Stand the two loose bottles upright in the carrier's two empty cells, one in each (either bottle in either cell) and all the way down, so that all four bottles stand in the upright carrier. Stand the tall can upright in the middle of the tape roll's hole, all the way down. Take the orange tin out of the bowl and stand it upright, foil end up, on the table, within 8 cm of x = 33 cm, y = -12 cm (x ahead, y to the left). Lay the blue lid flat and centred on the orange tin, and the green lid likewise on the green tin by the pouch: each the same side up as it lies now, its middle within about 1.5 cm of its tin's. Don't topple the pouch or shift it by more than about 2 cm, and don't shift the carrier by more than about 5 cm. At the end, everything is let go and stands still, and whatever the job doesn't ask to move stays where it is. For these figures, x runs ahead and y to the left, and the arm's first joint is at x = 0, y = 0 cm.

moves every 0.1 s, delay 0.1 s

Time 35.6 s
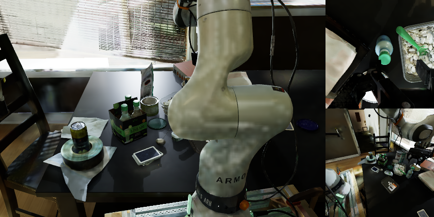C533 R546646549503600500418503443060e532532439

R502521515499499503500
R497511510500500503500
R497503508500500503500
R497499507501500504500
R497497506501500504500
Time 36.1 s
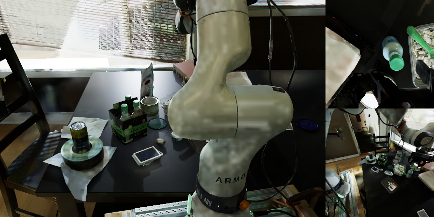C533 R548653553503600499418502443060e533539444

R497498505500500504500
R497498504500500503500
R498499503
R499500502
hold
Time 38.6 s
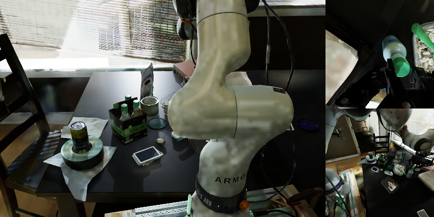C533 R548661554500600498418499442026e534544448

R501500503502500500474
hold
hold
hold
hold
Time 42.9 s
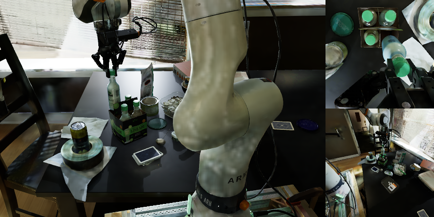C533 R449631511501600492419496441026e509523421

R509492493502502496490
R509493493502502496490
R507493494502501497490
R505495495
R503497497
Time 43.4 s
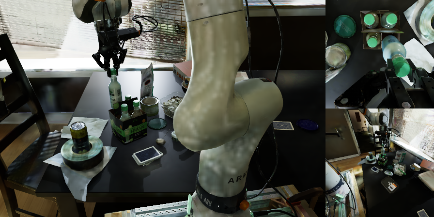C533 R451629510503600493418499442026e510521419

R502499499
R502501501
R501502503
R500502503
R499501503
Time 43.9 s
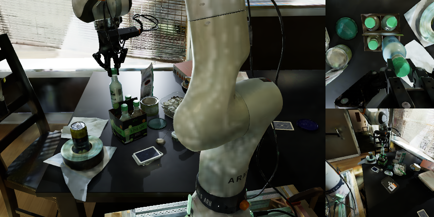C533 R452629509504600494418500443026e510520418

R498501502
R498501502
R498501502
R499501502
R499501502
R499501502
R499501502
R499501502
R499501502
R499501502
R499500502
R499500501
hold
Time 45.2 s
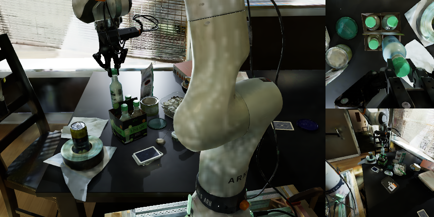C533 R452629509504600494418500443026e510521418

R500501498
R501503495
R501505493
R502505492
R502507492
R502509492
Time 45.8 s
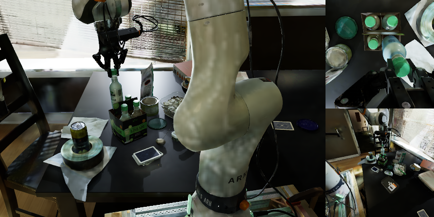C533 R452630509504600494418500442026e510521418

R502511493
R502512493
R503512493
R503512493
R503511493
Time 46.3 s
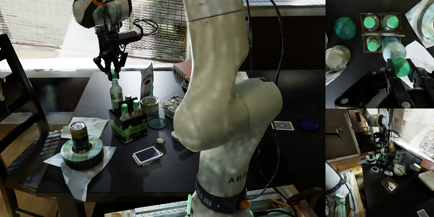C533 R452634509504600494418500442026e509521419

R503509493
R502509494
R501510495
R501511495501501501490
R501512495
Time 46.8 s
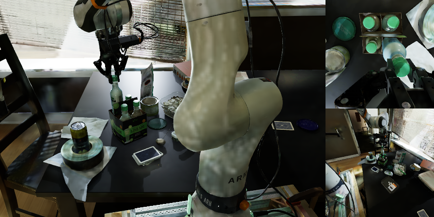C533 R452637509504600494419500442026e509522420

R501512495
R501512495501501501490
R500511496
R500511496502501502490
R500511496
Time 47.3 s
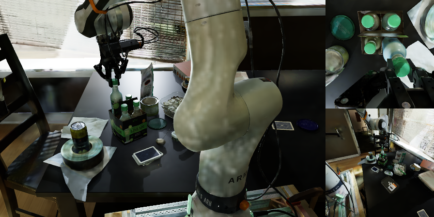C533 R451640509504600495419500442026e508523420

R500510497
R500510497
R500510497
R500511497
R500511497
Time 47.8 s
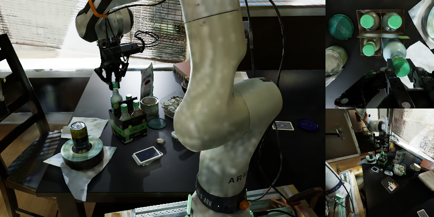C533 R451644509503600496419500442026e508524421

R500512497
R500512497
R500512497
R500512497
R500511497
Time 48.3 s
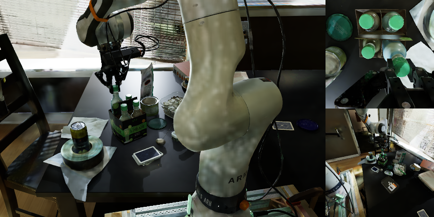C533 R451647509503600496419500442026e507525422

R500511497
R500511497
R500512497
R500512497
R500512497
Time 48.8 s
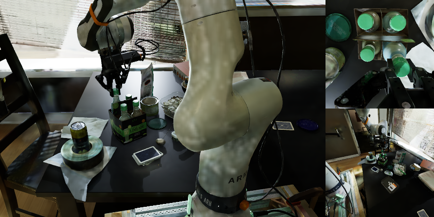C533 R451651509503600496419500442026e506526424

R500511497
R501510496
R501510496
R501510495
R502511495
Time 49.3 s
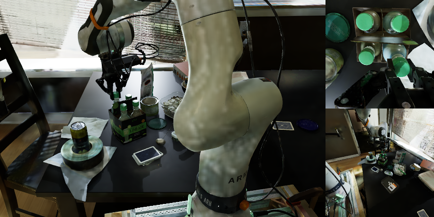C533 R451654509503600496419500442026e505527425

R502511494
R502511494
R503511494
R503511493
R503511493
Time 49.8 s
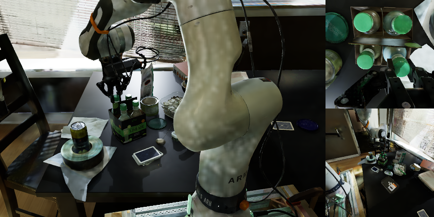C533 R451658509503600497419500442026e505528426

R503508493
R503505493
R503502493
R503500494
R503499494
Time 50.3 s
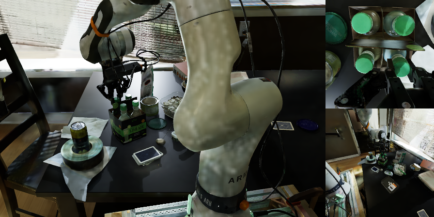C533 R451661509502600497419500442026e504529427

R502498494
R502498495
R502498495
R501498496
R501498497
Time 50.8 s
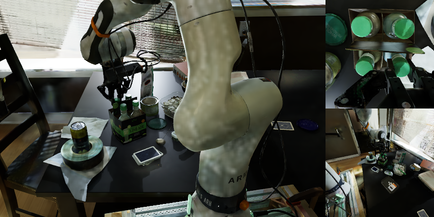C533 R452661507502600497418500442026e504529426

R500498498
R500498499
hold
hold
R500499499500500500516
R500499499500500500516
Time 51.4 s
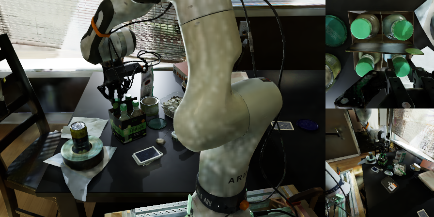C533 R452661507502600497418500443026e505528426

R500499500500500500516
R500500500500500500510
R499502500
R500504500
R499504500
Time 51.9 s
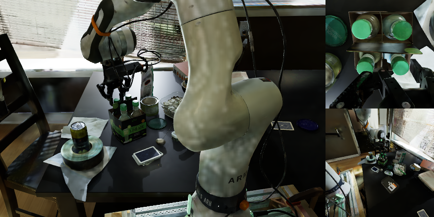C533 R452659507502600497418500443042e505527425

R499504501
R499503501
R498503502
R498503502
R499496502
R499489502
R501473503
R503458503
R509454504500498500540
R515457504500496500540
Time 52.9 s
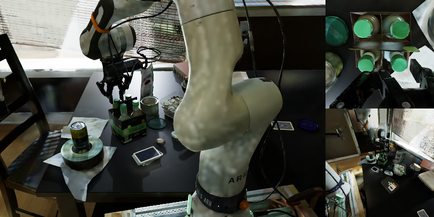C533 R452653507502600497418500443045e507526424

R517469504500485501540
R516481503500475501535
R518489502500463501526
R521493501500455500517
R527493503500450500508
